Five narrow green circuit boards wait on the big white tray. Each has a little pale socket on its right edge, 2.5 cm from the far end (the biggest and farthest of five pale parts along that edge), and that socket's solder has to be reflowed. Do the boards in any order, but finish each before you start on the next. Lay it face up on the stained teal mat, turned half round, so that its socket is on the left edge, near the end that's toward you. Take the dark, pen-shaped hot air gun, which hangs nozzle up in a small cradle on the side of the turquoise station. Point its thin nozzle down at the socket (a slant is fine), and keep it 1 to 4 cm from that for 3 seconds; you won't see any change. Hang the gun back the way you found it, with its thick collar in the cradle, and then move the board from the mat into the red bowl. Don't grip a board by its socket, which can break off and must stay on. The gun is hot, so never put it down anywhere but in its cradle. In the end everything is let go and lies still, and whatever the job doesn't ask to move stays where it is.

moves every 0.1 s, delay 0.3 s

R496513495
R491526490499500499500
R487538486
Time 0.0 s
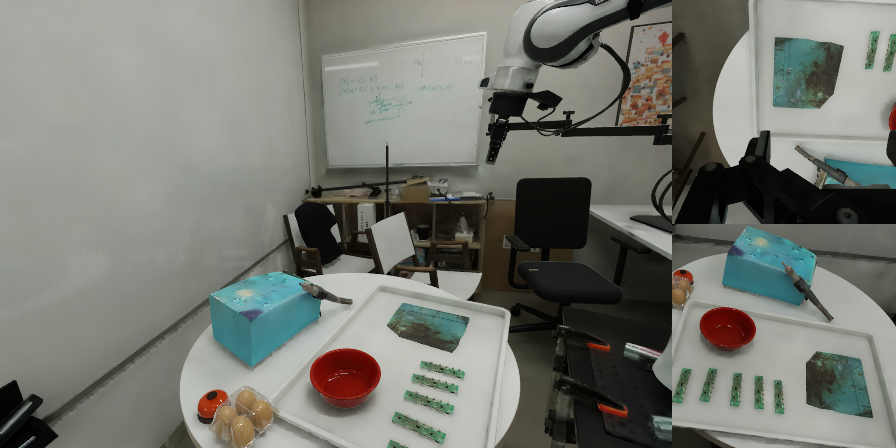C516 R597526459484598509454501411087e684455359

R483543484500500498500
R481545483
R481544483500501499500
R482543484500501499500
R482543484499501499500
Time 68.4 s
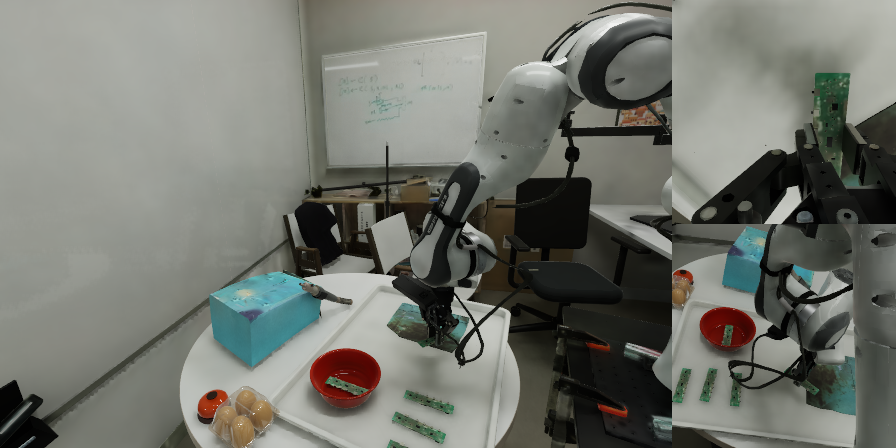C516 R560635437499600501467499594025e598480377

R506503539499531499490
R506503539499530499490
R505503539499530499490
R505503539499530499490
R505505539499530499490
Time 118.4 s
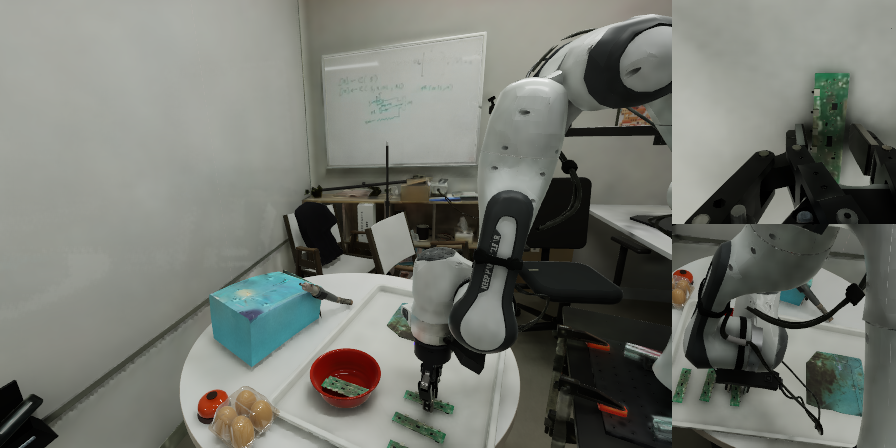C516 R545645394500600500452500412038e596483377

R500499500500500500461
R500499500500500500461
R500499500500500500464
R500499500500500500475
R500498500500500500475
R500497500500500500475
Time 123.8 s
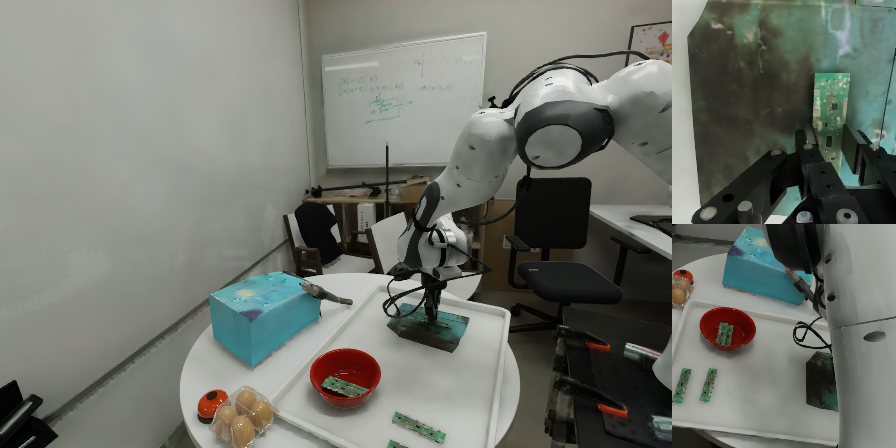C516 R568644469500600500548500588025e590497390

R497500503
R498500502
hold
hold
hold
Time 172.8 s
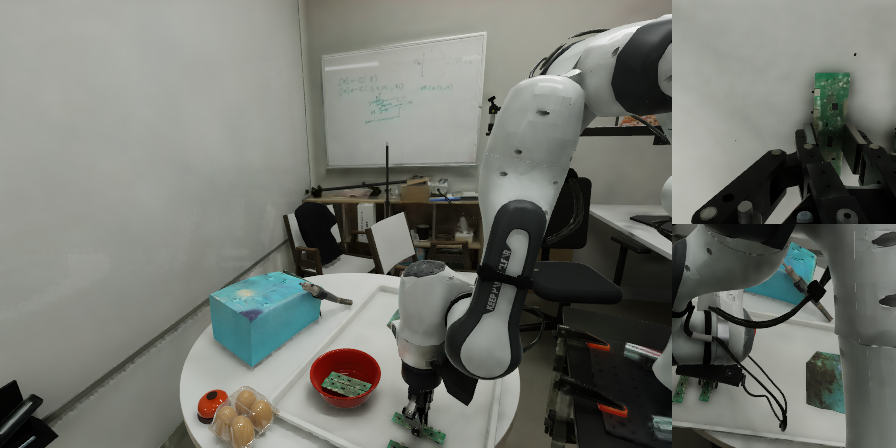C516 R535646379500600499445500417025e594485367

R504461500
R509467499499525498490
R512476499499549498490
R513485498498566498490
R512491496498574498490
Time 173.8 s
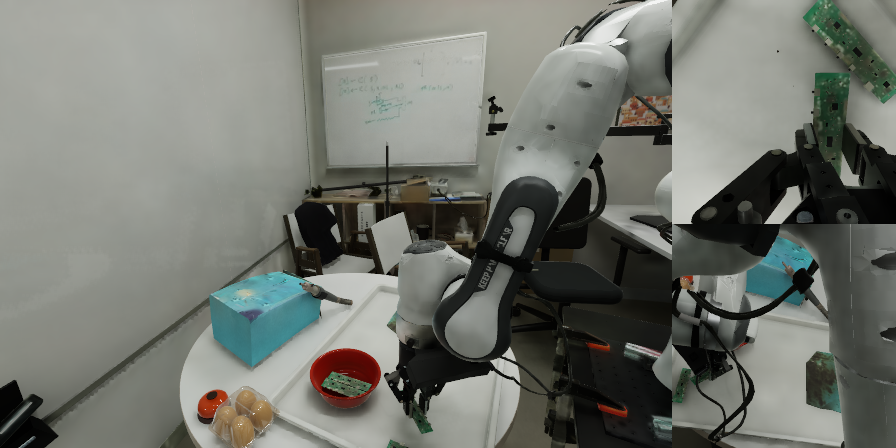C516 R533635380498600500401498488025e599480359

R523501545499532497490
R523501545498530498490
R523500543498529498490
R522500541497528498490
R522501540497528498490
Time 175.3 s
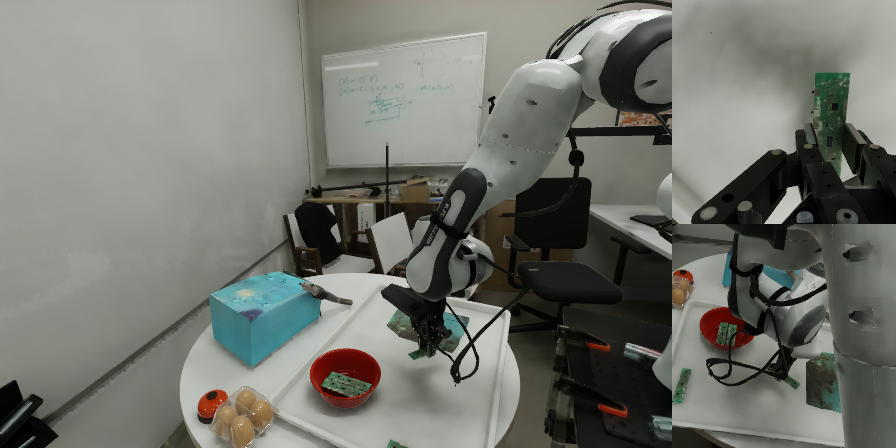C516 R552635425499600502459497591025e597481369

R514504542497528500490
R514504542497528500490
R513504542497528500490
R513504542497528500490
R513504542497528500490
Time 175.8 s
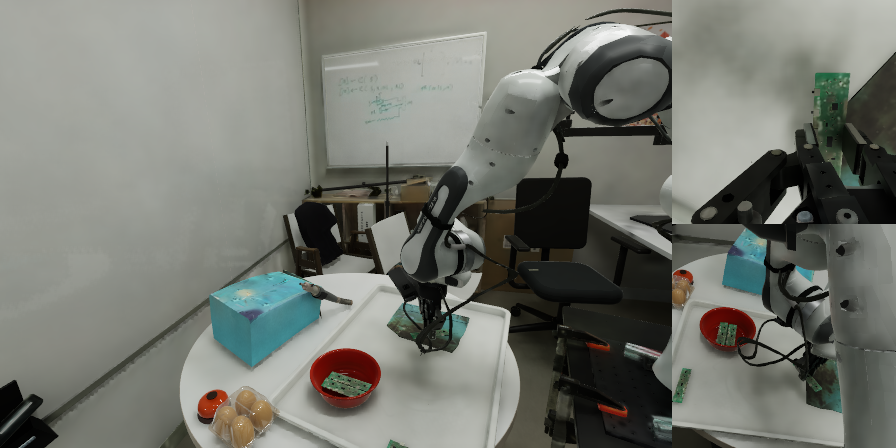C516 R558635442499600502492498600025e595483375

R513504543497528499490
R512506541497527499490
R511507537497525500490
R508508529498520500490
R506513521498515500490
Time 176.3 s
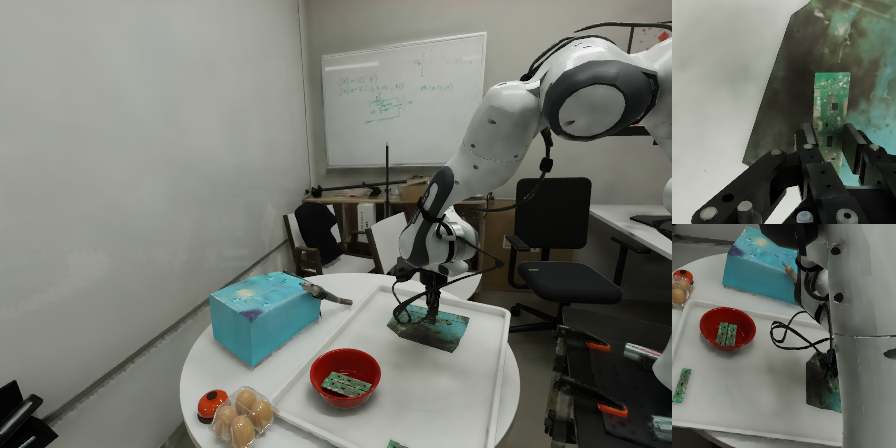C516 R564635458499600502525498597025e593487382

R503516514498512500490
R502518509497509500490
R501517506497507500490
R500516503497505500490
R498515501497504500490
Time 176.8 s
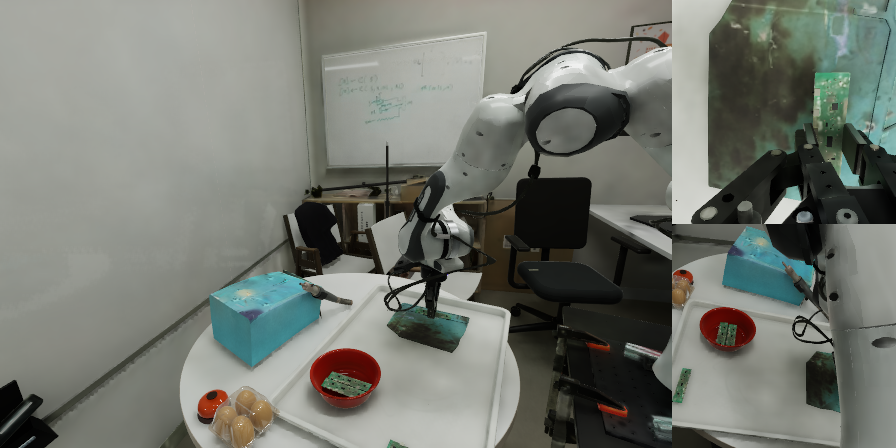C516 R567637469500600502544498590025e591492387

R498514499497504501490
R497514499497503501490
R498513499497503501490
R498510500497503501490
R499507500498503501490
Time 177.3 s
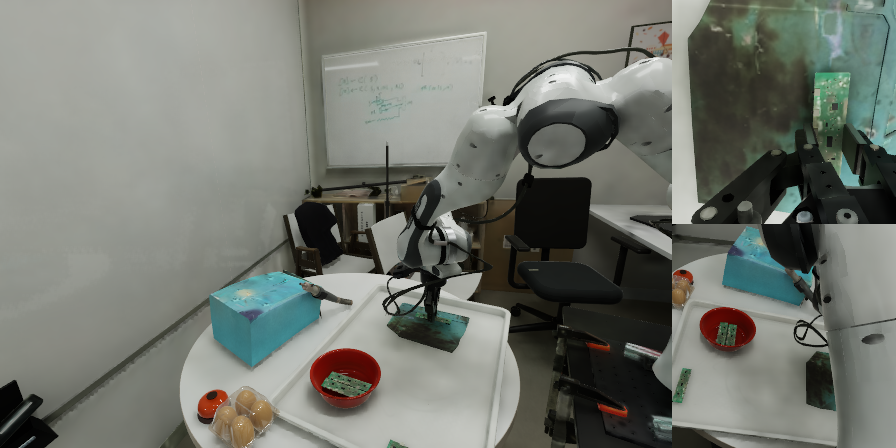C516 R568642470501600502546498589025e589496388

R498505500498503501490
R498504500498502501490
R498503500498502501490
R499503499498503501490
R500503500498502501490
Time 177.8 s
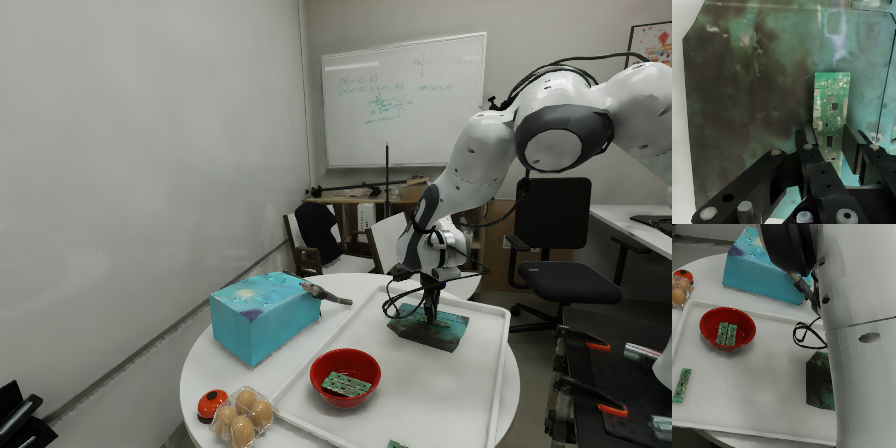C516 R568644470501600502547498588025e589498389

R500502500
hold
hold
R499499498
R500499498
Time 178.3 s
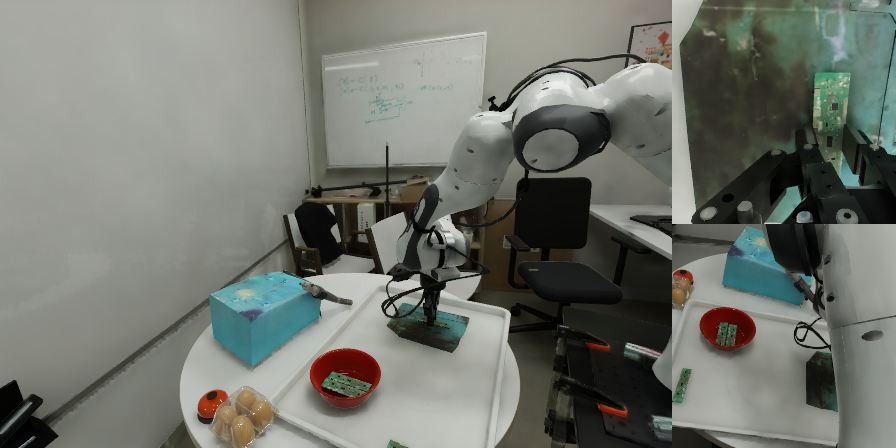C516 R568645470500600501549499587025e589498390

hold
hold
hold
R501499499500500500535
R501499499500500500535
R501499499500500500535
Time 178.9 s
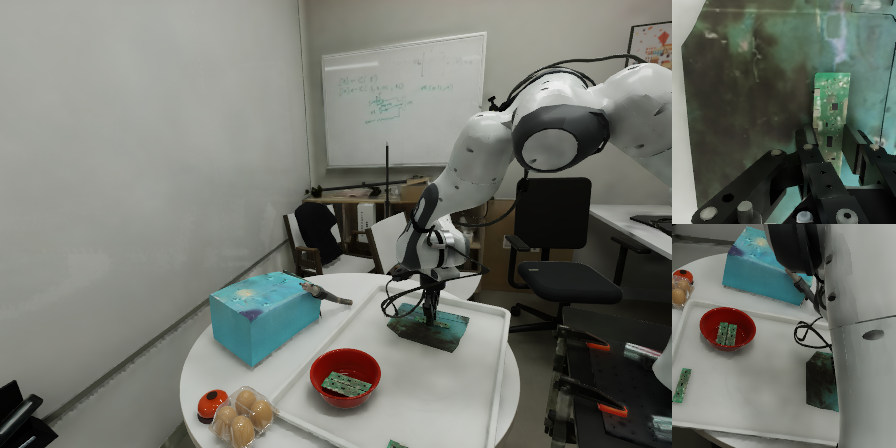C516 R567645470500600500549500587025e589498391

R501499499500500500526
R501497499500500500516
R501495499500500500506
R501485499
R501474499
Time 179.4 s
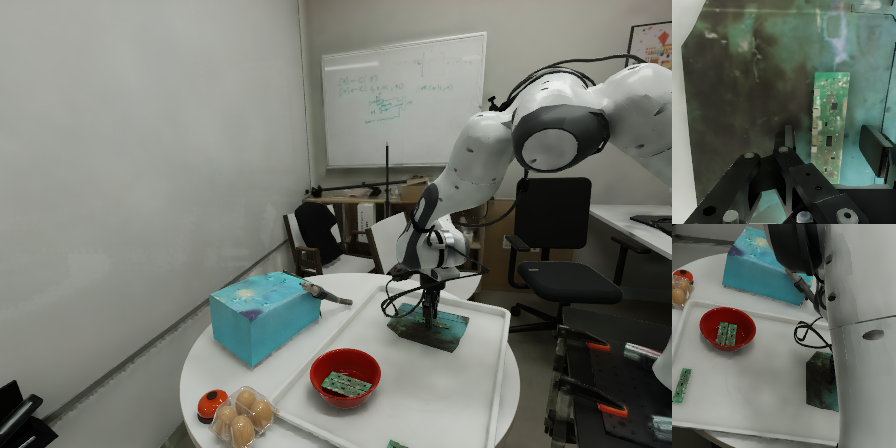C516 R567645470500600500549500587057e589498391

R501465499
R502459496
R504468494499477500500
R505478493499453499500
R506488493499434499500
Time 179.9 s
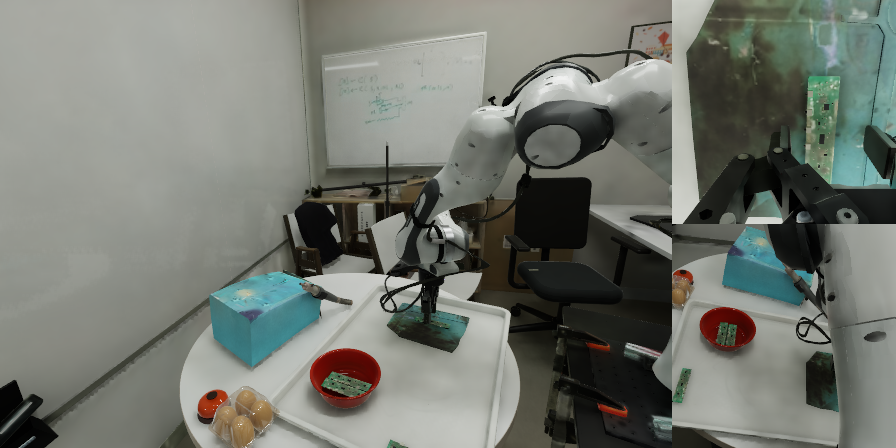C516 R566640471499600501548500587059e590496390

R506493494499426500500
R505495497499422501500
R504494498500421502500
R503493498500420502500
R502493498500419502500
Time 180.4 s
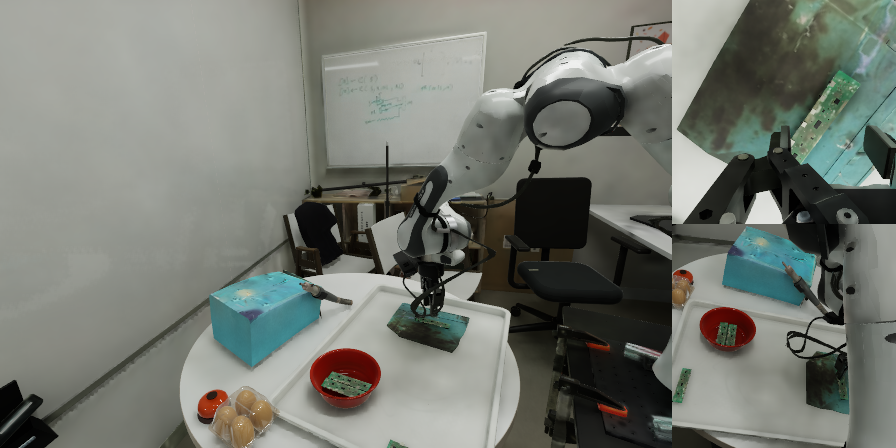C516 R567635470501600499486501599059e594490391

R502493497500419502500
R502493497500419502500
R503494497500419502500
R503494497500419502500
R504495497500419501500
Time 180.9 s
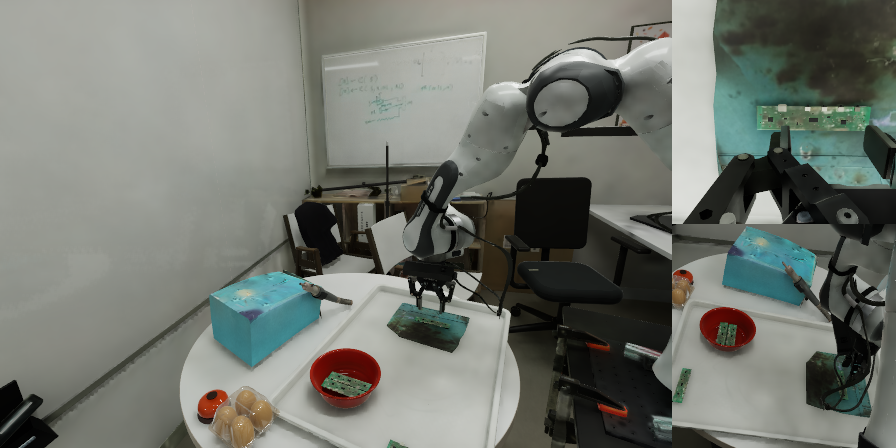C516 R566635471501600499408501539059e601486399

R504495497501419501500
R504495497501419501500
R503496497501419502500
R489493501502437504500
R475490505504455507500
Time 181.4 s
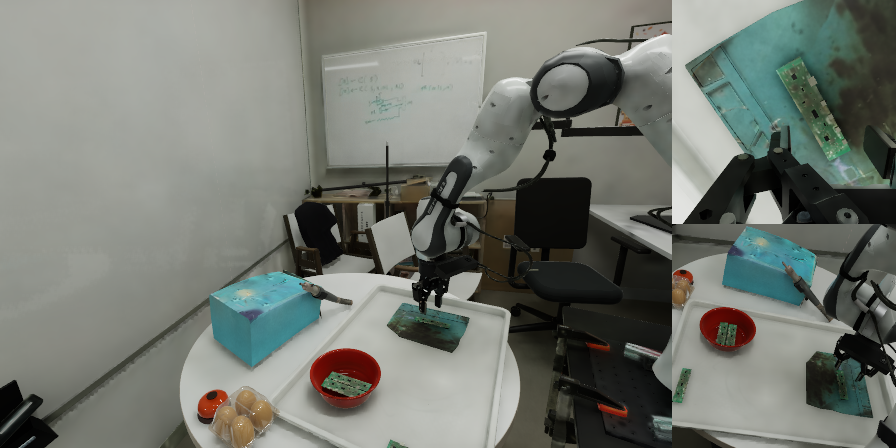C516 R566635470501600499420500440059e608483407

R473490506504472507500
R466489508504478507500
R461489511504479508500
R464491512504481507500
R461493514505481508500
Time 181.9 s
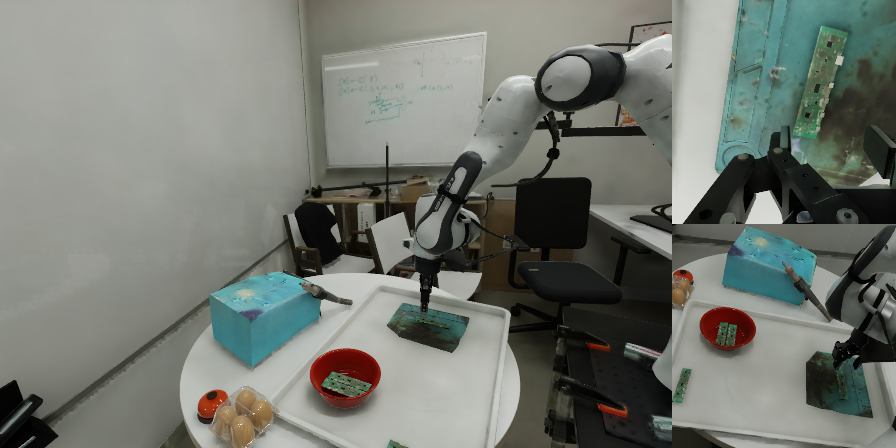C516 R560632471496600501473499404059e613482412

R459495516505480508500
R462499515505482508500
R459500516505482508500
R457501517505481509500
R460502516505482508500
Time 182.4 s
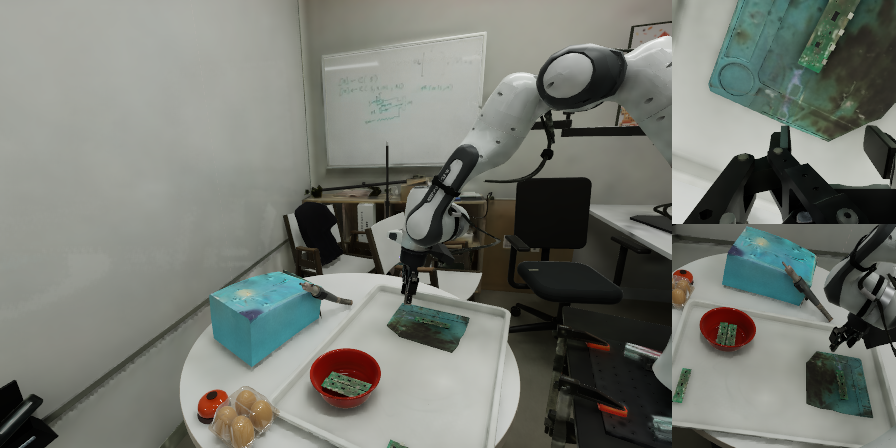C516 R546626474485599503496502400059e615482415

R457502516505482509500
R455501517505481509500
R458502516505482508500
R456502516505482509494
R454502516504481509494
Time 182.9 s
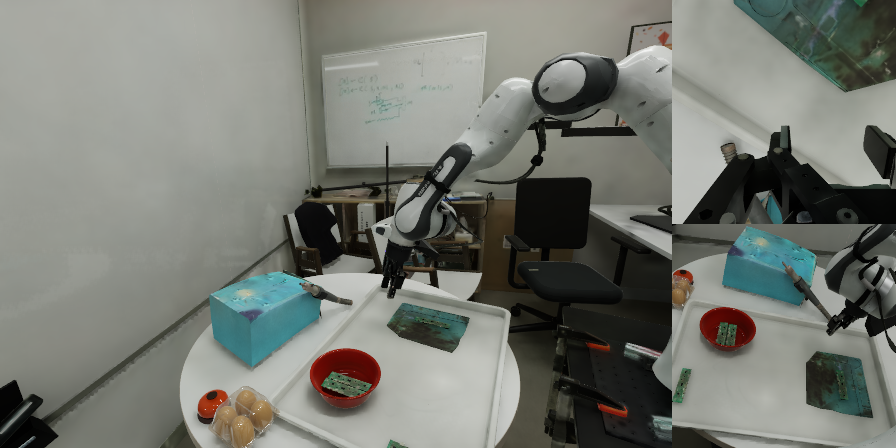C516 R531622479474596503519508402059e616487420

R457503514504482508500
R456502515504482508500
R454502515504481508500
R457503514503482507500
R455504514503481508500
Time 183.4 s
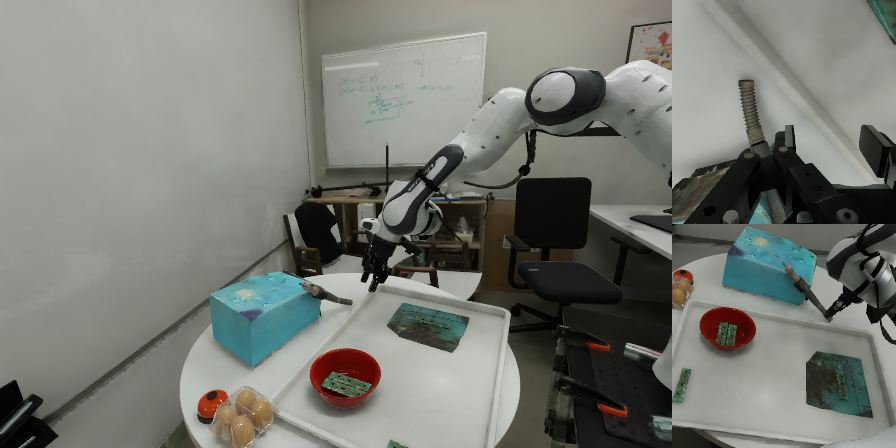C516 R518619483464593502536515408053e616493425

R453505515504481509500
R456507514503482508500
R460522512503486507500
R465533509502489505500
R469541506502491504500
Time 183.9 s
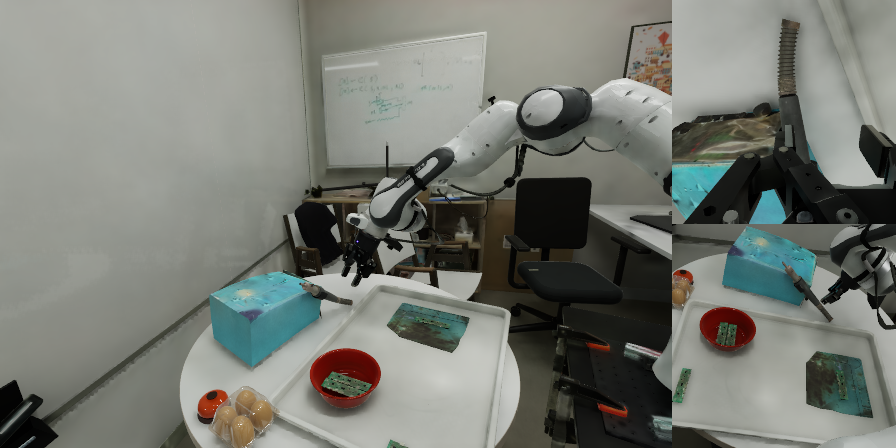C516 R503615487455589497553523418053e615502430

R475537504502493503500
R479534503502495502500
R482530501501497501500
R485527500
R487524499
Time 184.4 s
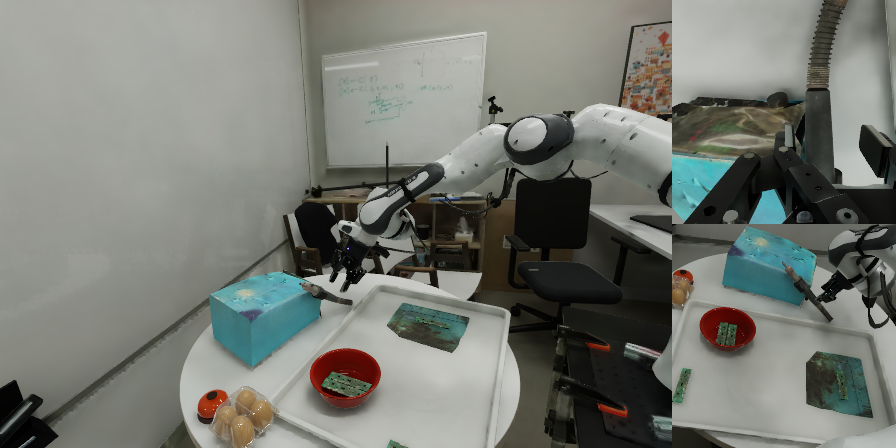C516 R494622490451587493560528425053e612516433

R489522499502498500500
R491521499502497500500
R492518499502497500500
R493518499502497500500
R493518498502498499500
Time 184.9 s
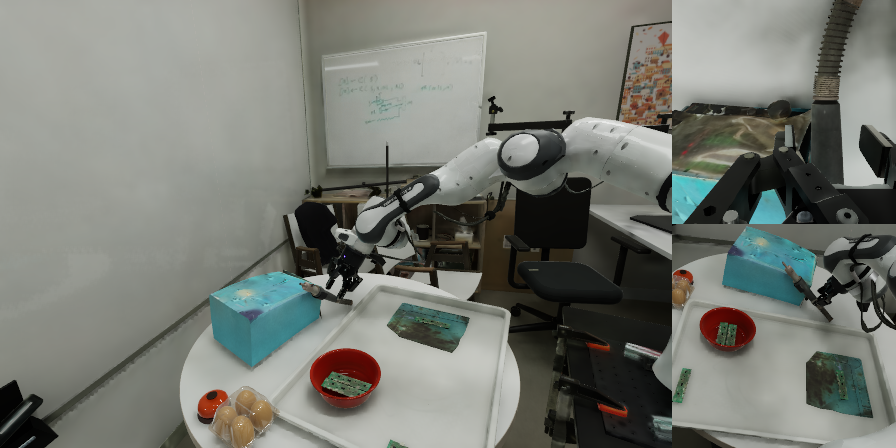C516 R491628490450586492560528425053e609523433

R493519497
R493517497502498499500
R494515497502498499500
R495513498502498499500
R496511498502498499500
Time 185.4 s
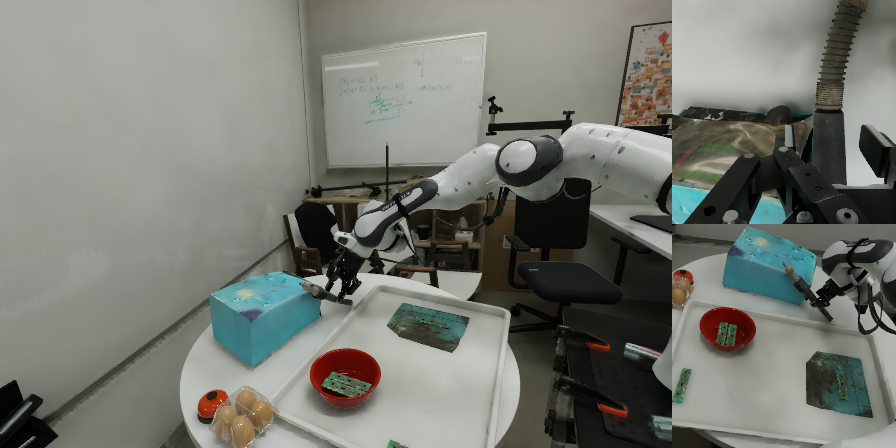C516 R490631490450586492560528425053e608527432

R496511498502498499500
R497511497502498499500
R497510498
R498508499
R499504501
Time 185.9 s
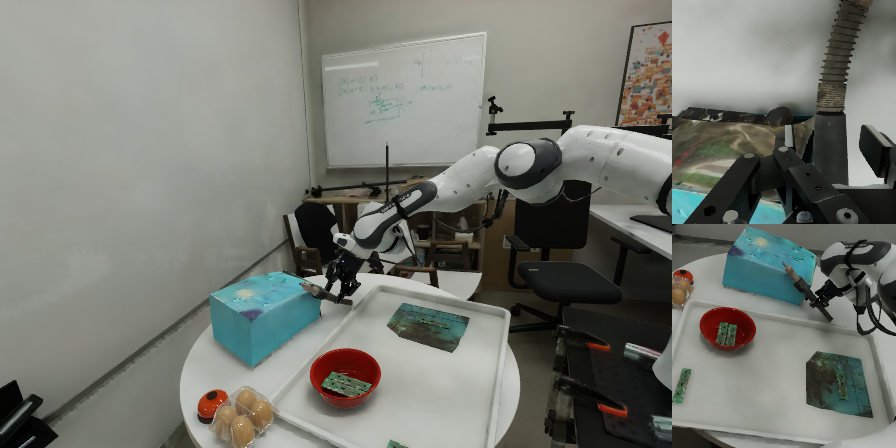C516 R489632490450586493560529425053e608528432

R500501502
R501499502
R501498501
hold
hold
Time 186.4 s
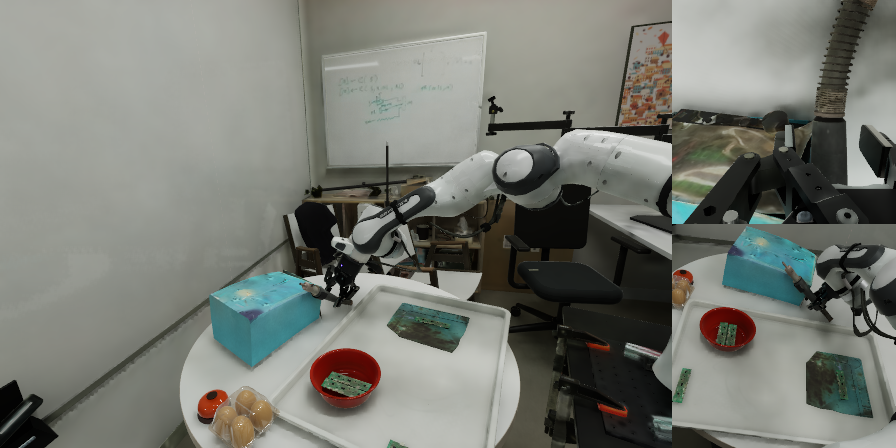C516 R489635490450587493561529426054e607531431

hold
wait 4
R501500499499500500460
R501500499499499500460
R501499499499500500460
R501499500500500500460
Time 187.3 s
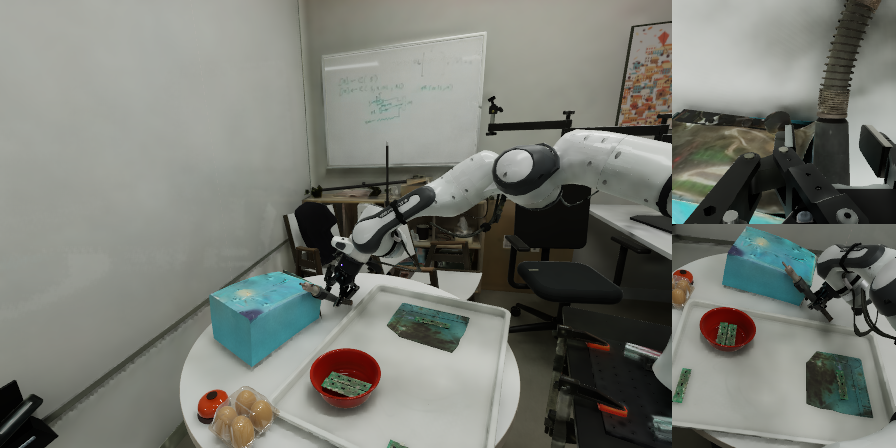C516 R489634490450587493561530426052e607531431

R501499500500500500470
R501499500500500500476
R499492498496500503476
R498486496492500506476
R498474496494500504490
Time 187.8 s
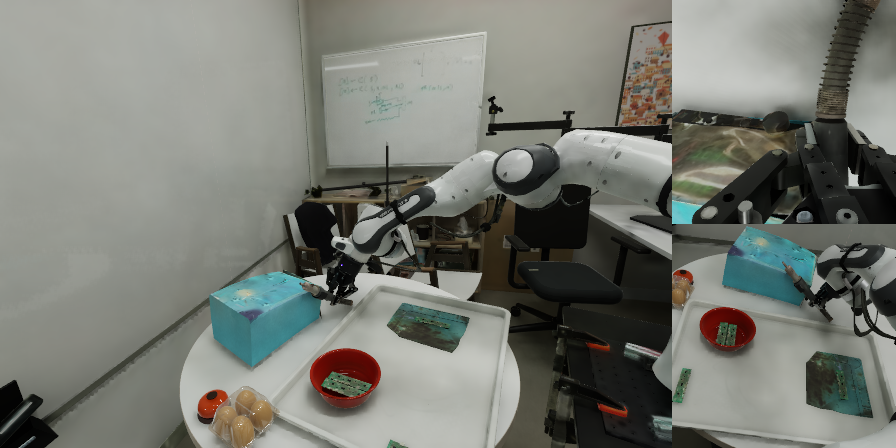C516 R489635490451587493561529426024e607530431

R498464497498500502490
R505459494501502496490
R512454488502503491490
R528462484499507484490
R542471482497510479490
R551479481496513477490
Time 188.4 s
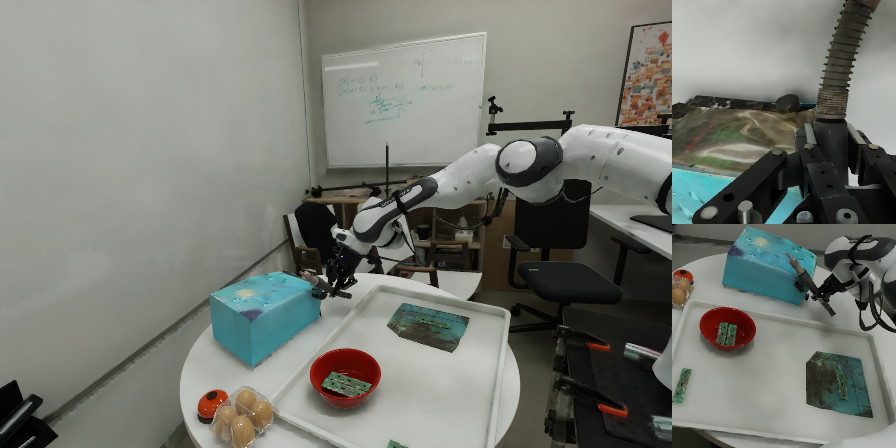C516 R488626490449585491560528426024e609525432

R555483482496514476490
R556484482496515477490
R555483481496515477490
R554482481497515477490
R553482481497514477490
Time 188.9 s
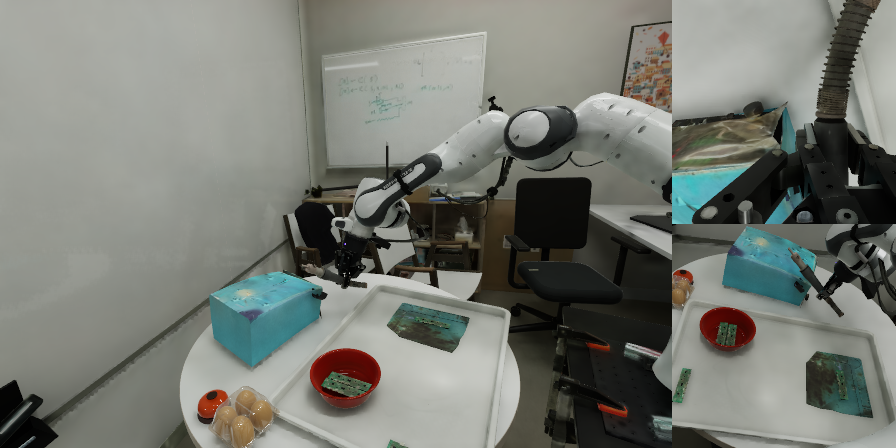C516 R501618485469595491557510418024e608508428

R551483481497514477490
R550484481497514478490
R549485481497514478490
R548486482497514478490
R548486482497514478490
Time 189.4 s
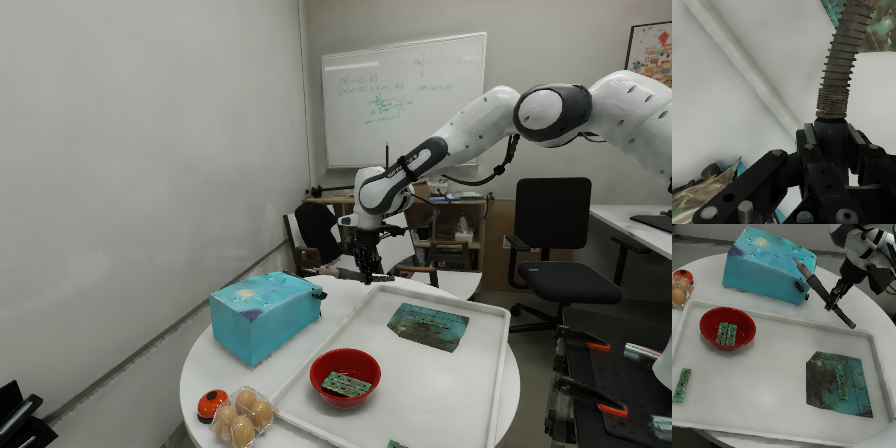C516 R521613478498599486540488409024e609497422

R547487482497514478490
R546487483497514478490
R545488483497514478490
R544489484498513478490
R543489485498513478490
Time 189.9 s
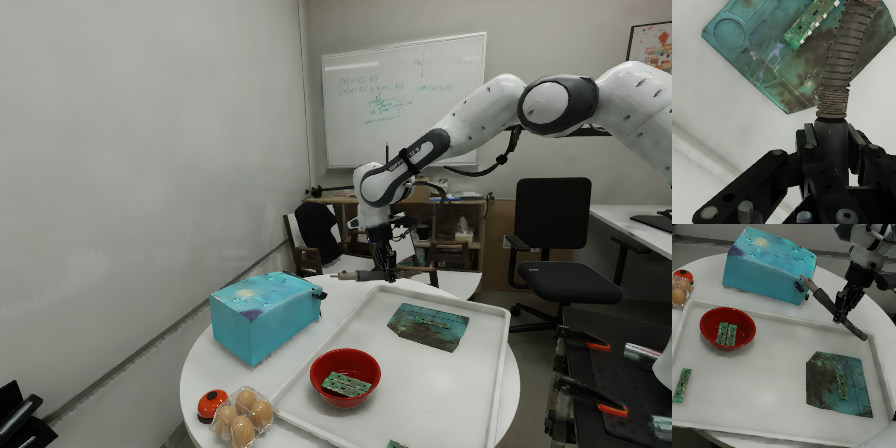C516 R540609472523594476519472406024e609494419

R541490486498513478490
R540490486498513478490
R540492487498513478490
R539495488497513478490
R539498488497513478490
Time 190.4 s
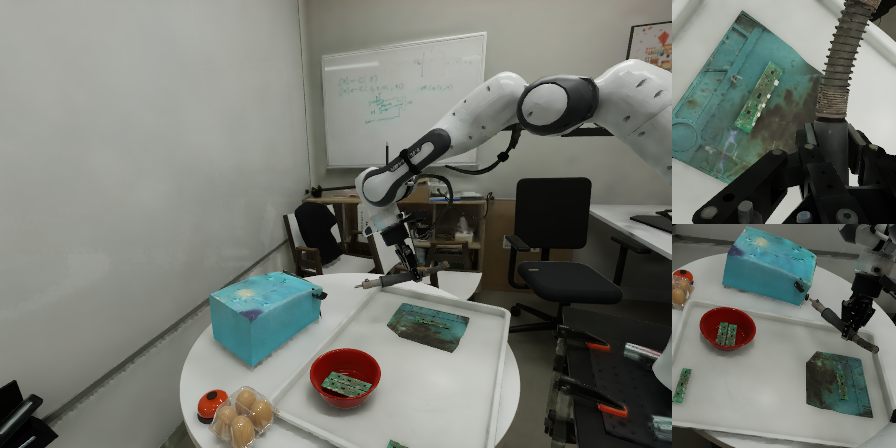C516 R559606464543583464494463407024e608493419

R538501488497513478490
R537502487497513478490
R536503486497513478490
R535502486496513478490
R534502486496514479490
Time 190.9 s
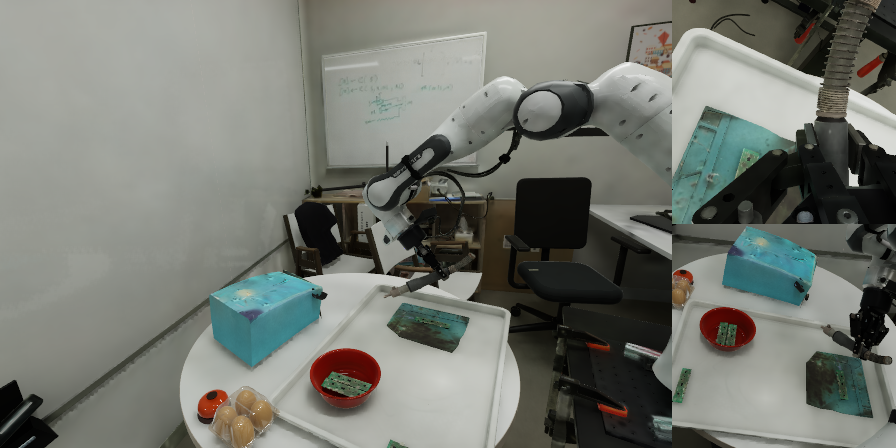C516 R577603459558565451469463413024e608496420

R521503490498511485490
R518503491498510487490
R516502491498510488490
R515501490498509488490
R511502492499508491490
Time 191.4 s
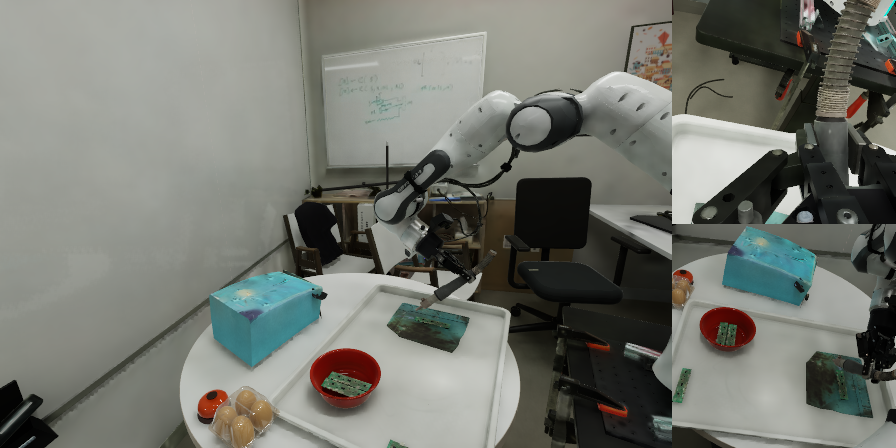C516 R591603454565548441451468419024e608500422

R509503493499507492490
R507503493499507493490
R506502493499506493490
R505503493499506494490
R505503493499506494490
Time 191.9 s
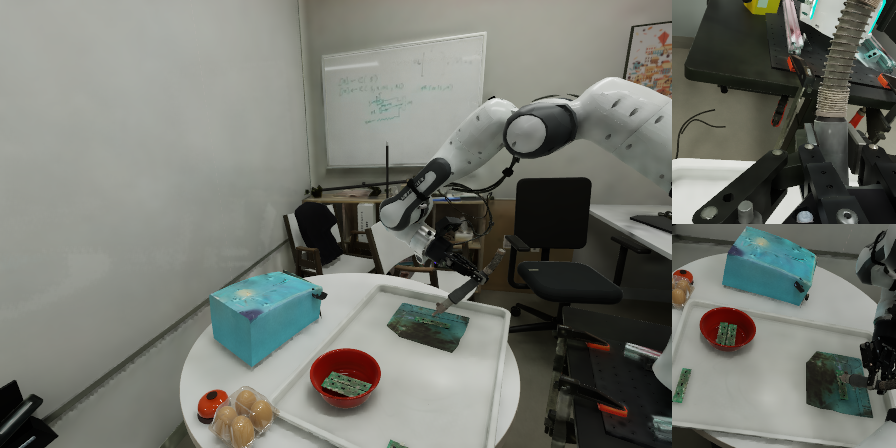C516 R598603452565539435441472424024e608502424

R504503494499506494490
R504503494500505495490
R502503495500505496490
R499502495500504497490
R498502496500503498490
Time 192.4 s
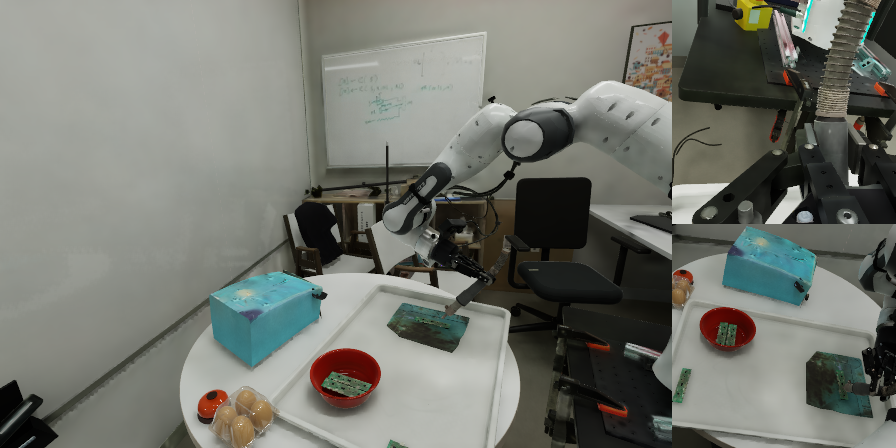C516 R602603450565532431435475428024e608504425

R496502496501503498490
R496502496
R496502496
R496502496
R497502497
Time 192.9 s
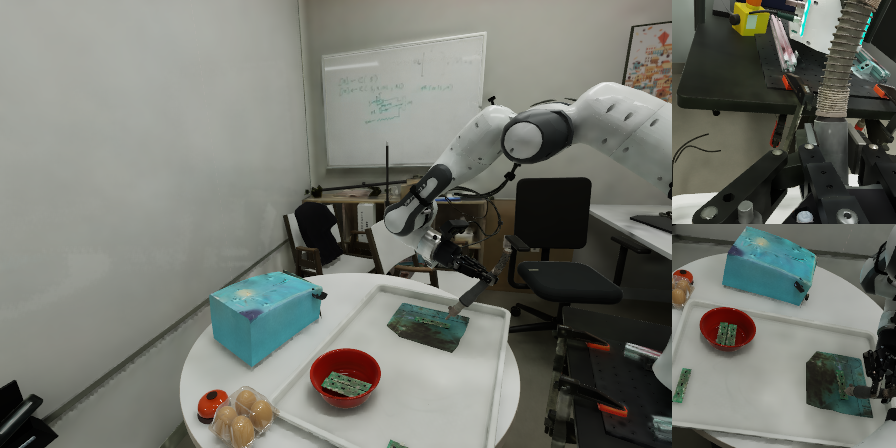C516 R603603450565531430434476429024e608505426

R498502499
hold
hold
hold
hold
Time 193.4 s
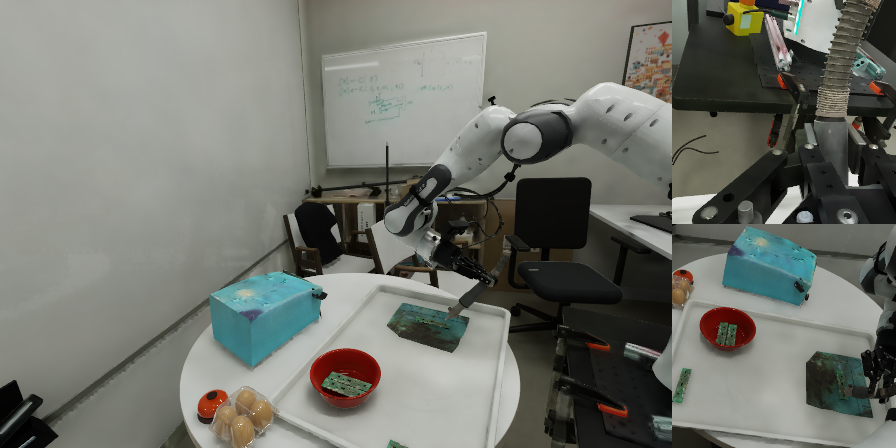C516 R602603449563531429432478430024e608505426

hold
hold
hold
hold
hold
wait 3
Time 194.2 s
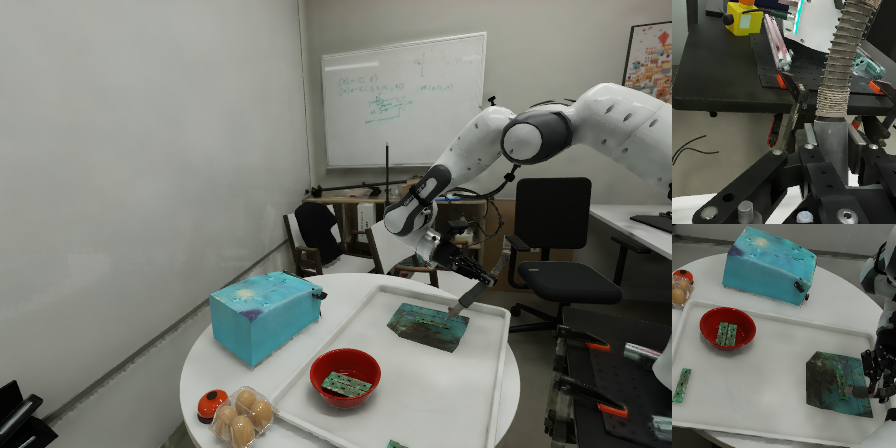C516 R602603449563531429432478430024e608505426

hold
hold
hold
hold
hold
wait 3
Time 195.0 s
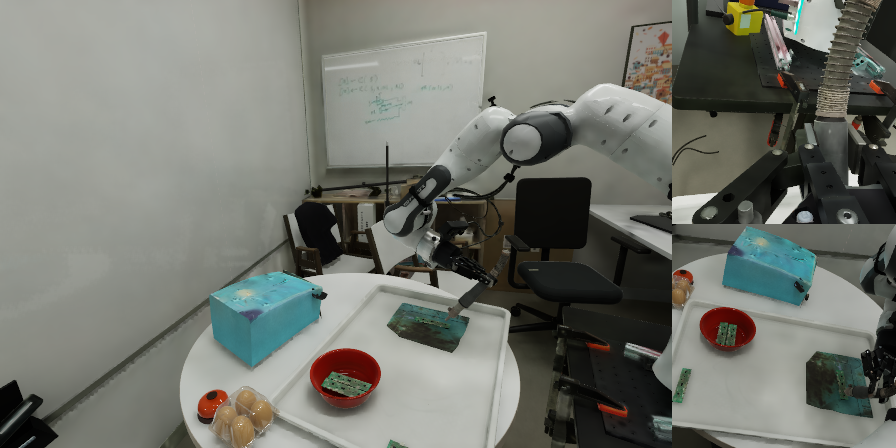C516 R602603449563531429432478430024e608506426

hold
hold
hold
hold
hold
